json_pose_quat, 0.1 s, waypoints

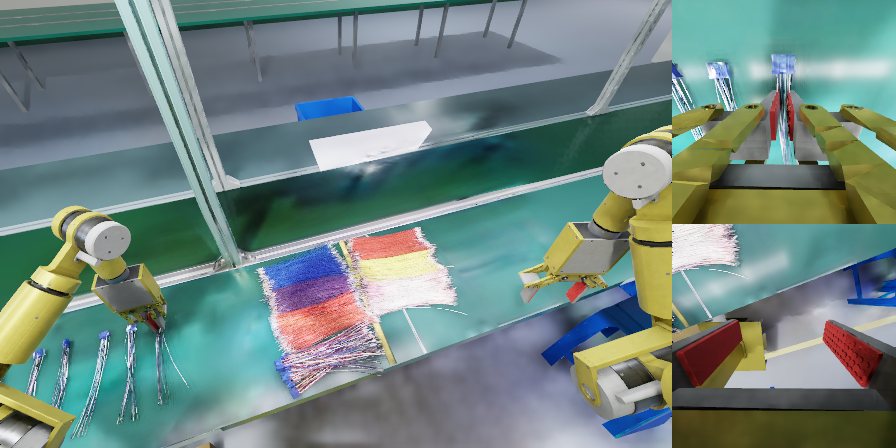R 413 -429 191, -1 -1 -100, -1 -100 1, 83. L 445 443 35, 0 0 -100, 29 -96 0, 8. Base. Camera 59 1 764, 71 0 -71, -1 -100 -1
{"right": {"position": [0.413, -0.429, 0.191], "rotation": [0.003, 1.000, -0.007, -0.003], "gripper": 0.083}, "left": {"position": [0.445, 0.443, 0.035], "rotation": [0.001, 0.989, 0.149, -0.002], "gripper": 0.008}, "base": [0.000, 0.000, 0.000]}

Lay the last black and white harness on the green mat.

{"right": {"position": [0.413, -0.430, 0.191]}, "left": {"position": [0.447, 0.445, 0.022], "gripper": 0.005}}
